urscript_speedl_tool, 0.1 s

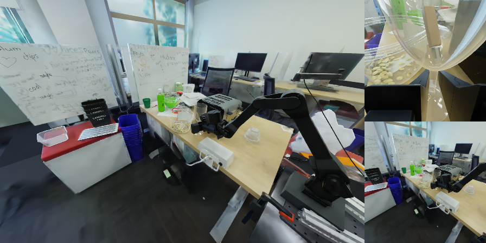R 124 404 621, -39 35 85, 91 1 41, 10. Camera 476, 1 53 85, 100 -2 0

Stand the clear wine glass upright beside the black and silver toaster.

speedl(in_tool([0.065, 0.010, -0.052, 0.00, 0.00, 0.00]), a=5)
rq_move(255)
